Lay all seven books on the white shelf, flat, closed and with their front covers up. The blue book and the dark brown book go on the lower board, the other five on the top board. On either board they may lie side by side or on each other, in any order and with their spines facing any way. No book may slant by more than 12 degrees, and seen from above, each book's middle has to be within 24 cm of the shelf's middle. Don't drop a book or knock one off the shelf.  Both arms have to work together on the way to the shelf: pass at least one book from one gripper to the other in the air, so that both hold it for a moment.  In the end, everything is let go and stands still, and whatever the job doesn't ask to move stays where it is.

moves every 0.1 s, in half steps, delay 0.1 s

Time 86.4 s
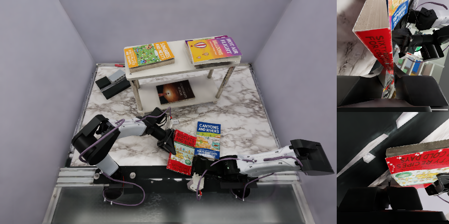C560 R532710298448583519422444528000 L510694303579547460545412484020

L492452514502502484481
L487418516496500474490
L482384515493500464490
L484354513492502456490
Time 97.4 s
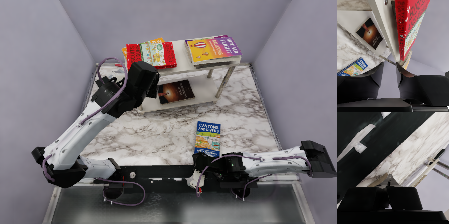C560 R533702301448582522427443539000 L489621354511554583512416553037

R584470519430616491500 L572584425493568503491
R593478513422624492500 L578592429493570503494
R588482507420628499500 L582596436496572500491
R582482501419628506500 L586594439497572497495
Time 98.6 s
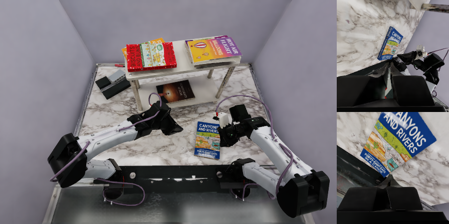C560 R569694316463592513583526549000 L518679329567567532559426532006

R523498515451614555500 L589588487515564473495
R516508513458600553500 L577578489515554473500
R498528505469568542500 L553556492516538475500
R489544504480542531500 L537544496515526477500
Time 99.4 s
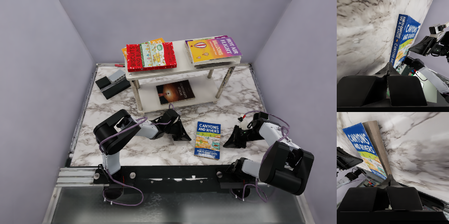C560 R577703318449584518580554473000 L532705327581559510558419510000

R490498508501504508500 L507498495504506494500
R489496504499504509500 L504500494503506497500
R487496501497504510500 L502502495501506497500
R487494499495504510500 L502504493499506498500
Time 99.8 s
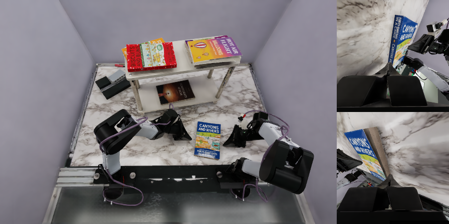C560 R577704319450584520580554474000 L532704327582556510556417508000

R488496496495502510500 L502504493
R490496497497502508500 L502502495
R494496496
R497498497
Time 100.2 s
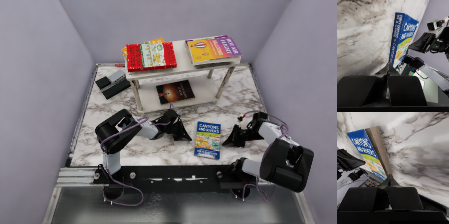C560 R576704319447582520577557472000 L533705326582556508556417507000

R499498496
R500500496
R500500496
hold
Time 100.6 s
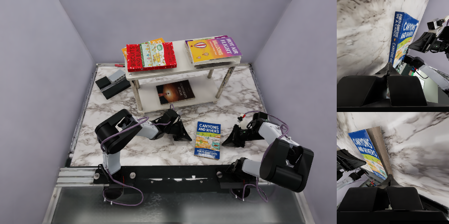C560 R576703319446582521577558472000 L533705326583556508555417507000

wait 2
R497506499 L503502501
R497510499 L504506500
R494524502 L509516501
R491532505 L513524499
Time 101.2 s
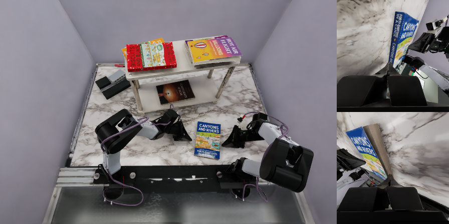C560 R575704318446582519576558471000 L533705326583556508555417507000

R492534512 L519524499
R493530516 L526518501
R496520519507498495500 L537504503
R501512519507498495500 L547496505504494499500
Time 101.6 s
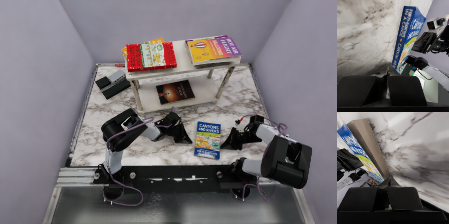C560 R574708317445582518576558469000 L534710324582556505556417506000

R501506515505498496500 L552498506502494499500
R502506512 L552498508503492501500
R502504510 L545484511503492497500
R499502509 L542470508503494492500
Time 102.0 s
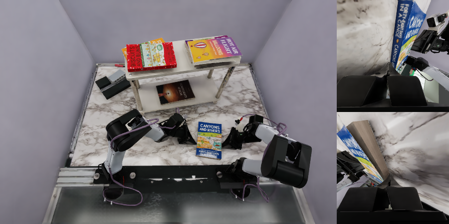C560 R574710318447583519577556470000 L540710323583555505555417505000

R495500508 L540452504505496485500
R494498507 L541436501505500481500
R492498507 L536420499507500474514
R492498507 L533404496507500467513
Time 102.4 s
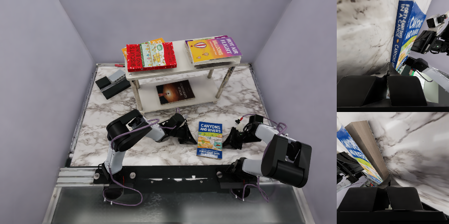C560 R575710318448583519578555470000 L540710323583556505555417506000

R492498507 L542390492507500450540
R490496506502498506500 L551384489506498433532
R490496506502498506500 L559382492509498430527
R487496505503498507500 L563390491510500436508
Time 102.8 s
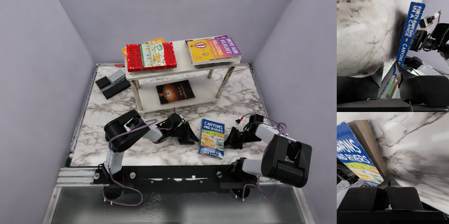C560 R576710319449584519579554470000 L540705324588546509545411508039

R487496505503498507500 L556398489511504451500
R487496505503498507500 L550402485510506460500
R487496505503498507500 L542414482507508469500
R487496505503498507500 L534426483506508476500
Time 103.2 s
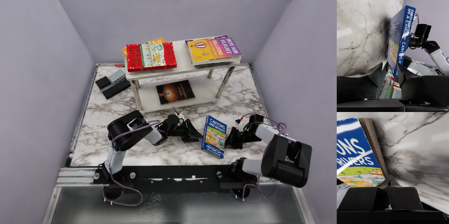C560 R576710319449584519579554470000 L544696325595529513529404506045

R487496505503498507500 L530432488504506481500
R487496505503498507500 L527432492504506483500
R487496505503498507500 L525434493504506483500
R487496505503498507500 L523436493505506485500
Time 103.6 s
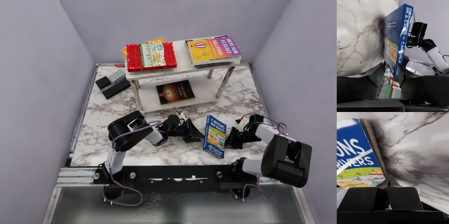C560 R576710319449584519579554470000 L546694325596526512525403506045

R487496505503498507500 L528450494506516504500
R487496505503498507500 L535462495504526522500
R487492505503498507500 L538476494504536539500
R489488504503498507500 L529504491501538553500
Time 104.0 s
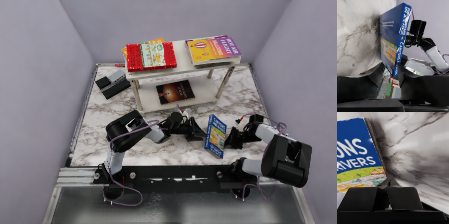C560 R575710319449584519578555470000 L550690325596528507528404503045

R499470503 L506520487498530546485
R504450500 L492518484497520531485
R508432503504498505500 L485520484496512519476
R510418509508500505500 L487514488495508510485
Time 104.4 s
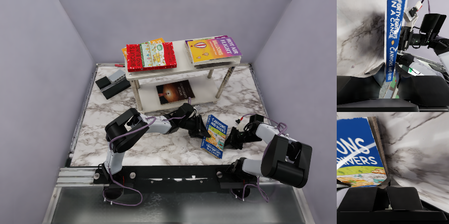C560 R576707318448583518577555469000 L551693324588548495548412497028

R491416514518504512514 L496500495498506501480
R467418515523510521508 L497500497497504499484
R437420520532514533515 L497498497496504500478
R421420528538520543505 L496498495496502500478
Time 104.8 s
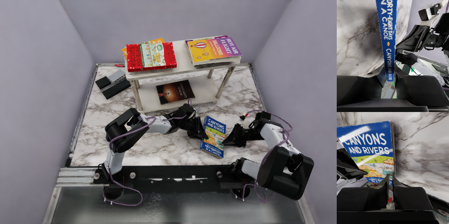C560 R574697320445579527574561472010 L551694324587549494549413495023

R405424530536514555516 L483478496495498493478
R399424537535508564510 L470456494495494487490
R400420545531496569516 L449428496496488478490
R402414551529488575510 L437396497496482472490
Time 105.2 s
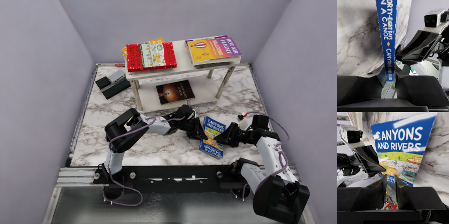C560 R561689322431559542556580479025 L549694323588548495547412495023

R404408552526476573517 L426374509499478464490
R404402552526466572511 L428358519504476455490
R406396551521452567516 L419358525512474448490
R403392548523444564510 L410364522515476445490
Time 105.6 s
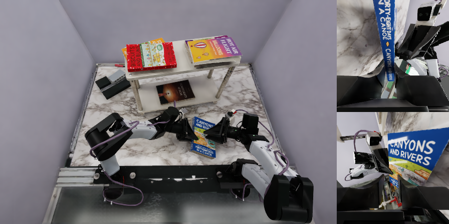C560 R547682326412532536528595486044 L535688322590543503543410505023

R410398539522442556512 L395378517517476444490
R418400532526442550506 L388388515517478444490
R437410524528454539500 L383394513519480443490
R457420521532466528500 L382394511521482445490
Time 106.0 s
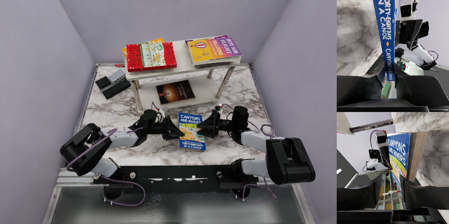C560 R536676330402512517510598484057 L517681324594529518527404510023

R475432514533480519500 L404398507524486450490
R492446507530492512500 L427404500526492456490
R495458508526498507500 L464414495526500467490
R495470508521500505500 L484428493522504474490
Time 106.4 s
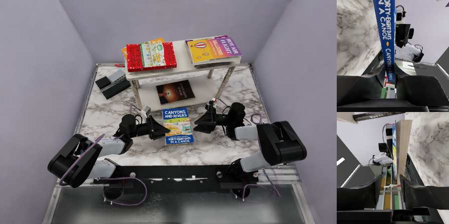C560 R533670331400503506502600490057 L501675326595513529510401511023

R495474510519500504500 L496438495521504481490
R495476510517502504500 L497446497520502484490
R497482508513502501500 L496452500516500487490
R497492503507502502500 L494456502516500487490
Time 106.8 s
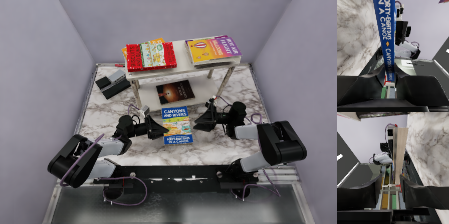C560 R532667332400500506500600496057 L501672325596508528506401509023

R499498503 L494460502515500490490
R499502503 L497472503512498493490
R500504504 L499484503507498495490
R499504503 L501492504
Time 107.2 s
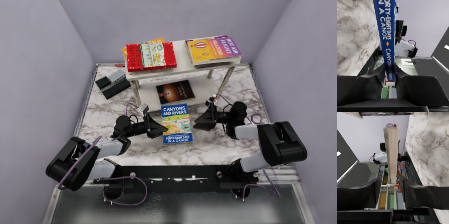C560 R532666332400500505500600500057 L500667325596502528501400503023

R499504503 L501500504
R501504502 L501504504
R501504502 L501508504
R501504502 L501508504
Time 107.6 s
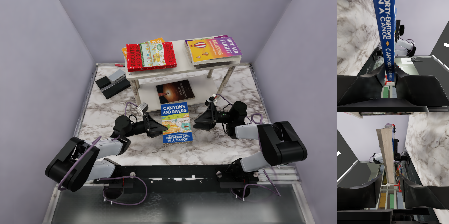C560 R532666332400500506500600500057 L500666325596500528500400500023

R501504502 L501508504
R501504502 L501508504
R501504502 L501506502
R500504500
R500504500
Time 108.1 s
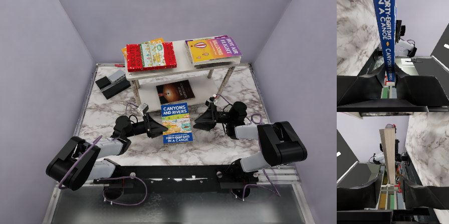C560 R532666332400500506500600500057 L500667325596501528500400501023

hold
hold
R500504500
hold
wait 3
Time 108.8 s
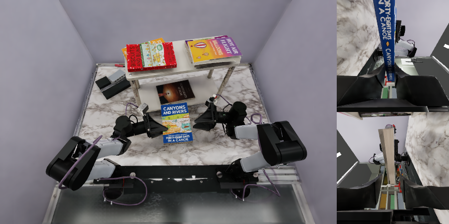C560 R532666332400500506500600499057 L500667325596501528500400502023

hold
R491500499500508500500
R482500498500516500500
R463500499500522500500
R452494499504524499500
R447488508507520502500
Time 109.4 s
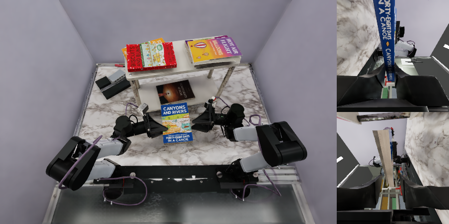C560 R529668332401501511501600496057 L500667325596501528500400502023

R450488515507516502500
R460492518505512502500
R465490520507510502500
R477484519510506503500
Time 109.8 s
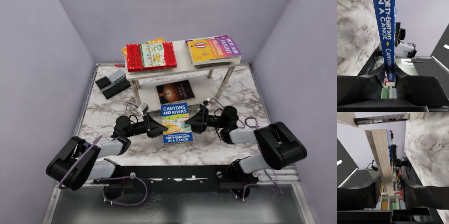C560 R521669331401503516502600494057 L500667325596501528500400502023

R485478517512504504500
R494480513510504505460
R495482508510502503460
R496482506510500503460
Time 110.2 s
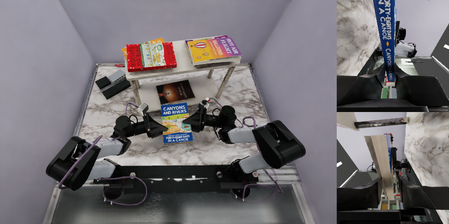C560 R519669333402503519502600495035 L500667325596502528501400503023

R495486504510500503477 L500492500
R497486503510500503478 L500492500
R497486503510500503478 L500494500
R497488503508500503490 L502494499
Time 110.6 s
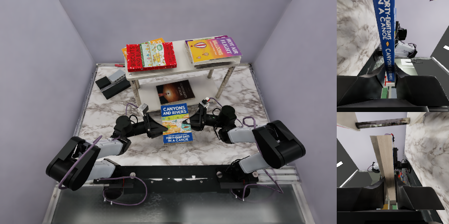C560 R519668333402502519501600495023 L500667325596502528501400503023

R497490503507500502490 L502494499
R498492501505500502490 L502496499
R498494501
R499494498
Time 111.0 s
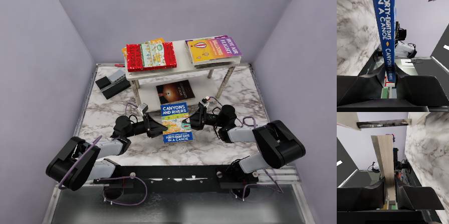C560 R519667334402502519501600497023 L500667326596501529500400502023

R499496498
hold
hold
L500500500
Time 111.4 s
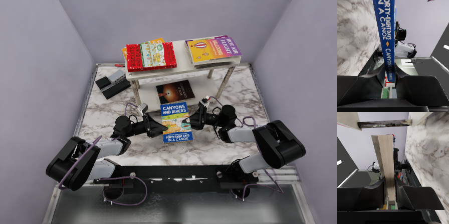C560 R519667334402501519501600498023 L500667326596501529500400502023

hold
L497502499498502501514
hold
L497502499498502501516
L499506496497502503505
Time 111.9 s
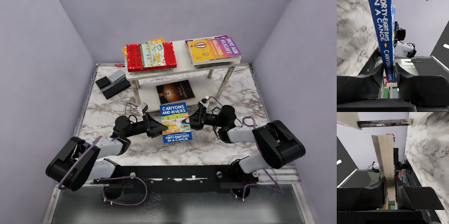C560 R518667334402501519500600498023 L500666325596499529499400500035

R506500504 L495512498495502504518
R506500504 L490514497493500505516
R506500504 L464516490491500505512
R503500503 L439518485490500506500
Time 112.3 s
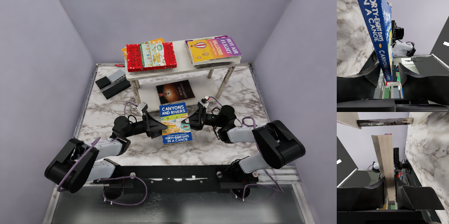C560 R518667333402501518500600498023 L499664325596497528498400497054

R504498505499510498490 L415514473486498508500
R507500506497520497490 L403510460482496509500
R511500511493544492490 L402486446479492512500
R514494514490564491490 L405480438470490516500
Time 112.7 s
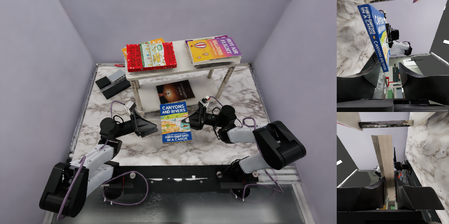C560 R519666334403501523500600498023 L486657323594494534498401487055

R517490517489580489490 L420492443456492515500
R518494525487588488490 L426492453449492513500
R523508538482596486490 L445508468446494506500
R530522551476602483490 L463516465453498501500
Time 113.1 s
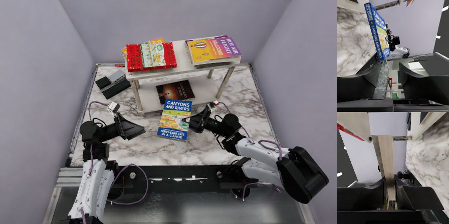C560 R519660333414502551502600499023 L475649318591500542507401484055

R539528558475606484490 L481520467460502496500
R546520564477610485490 L496528472465506492500
R549494567483612489490 L501532480469508491500
R552464568492612495490 L501526487473506491500
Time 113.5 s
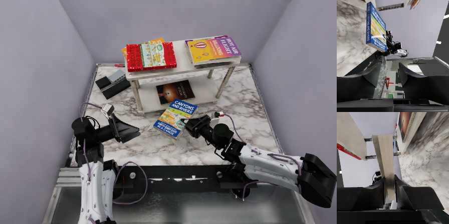C560 R519667335442519579512598485023 L471648315590506544510401492055

R549456560498598501490 L499522492477504492500
R551466549501584502490 L500520494478502493500
R549480533501560502490 L499518496481502495500
R540486519503540501490 L499518498481502495500
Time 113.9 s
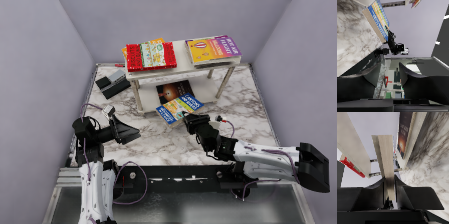C560 R522663342477523595508597478023 L471649314591506542509400496055

R527486509503524503490 L500512500485500495500
R517482504504516505490 L499506498490500497500
R510482503504512505490
R507480502504510505490
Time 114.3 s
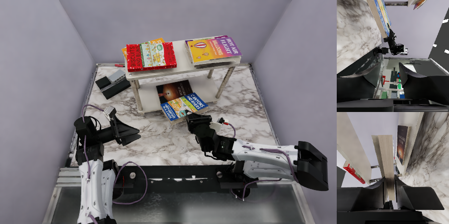C560 R525664344487524596507597477023 L471651314591507541507400503055

R505482502504508505490
R505486502503506503490 L502496499
R505494502 L500496500
L500496500
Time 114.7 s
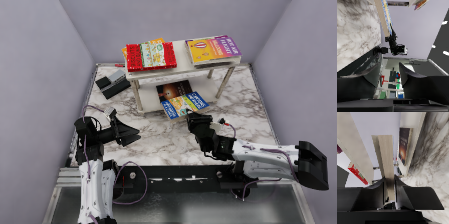C560 R526661344490522597504598479023 L471652314591508541506400505055

L500496500
L500496500
L500496500
hold
L500496500
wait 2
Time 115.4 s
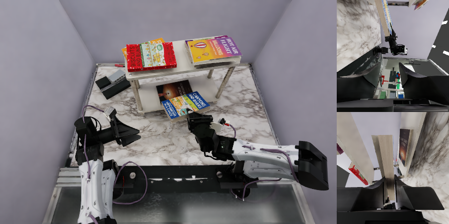C560 R526661344491521597504598479023 L471651314591508541506400504055

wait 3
R494502517
R490504536
R481510578
R472512611
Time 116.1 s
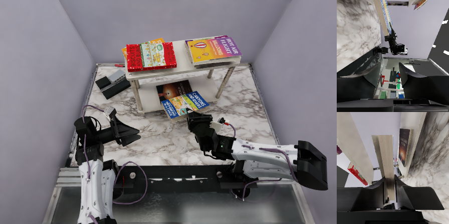C560 R526662346491522597505597478023 L471651314591508541507400504055

R461510633502494506490
R454502636503490507490
R447494630506486510490
R448490627509486512490
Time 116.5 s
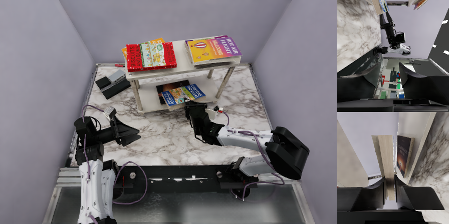C560 R524668366496527596508596474023 L471651314591508541507400504055

R456508598511488511490
R466528573510488509490
R476550537508490510490
R482560520508490510490
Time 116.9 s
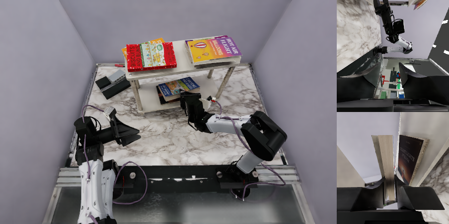C560 R519674381494527596507596474023 L471651314591508541507400504055

R489546511511492511490
R498538505508494510490
R503522503501496508514
R505518502491496505505
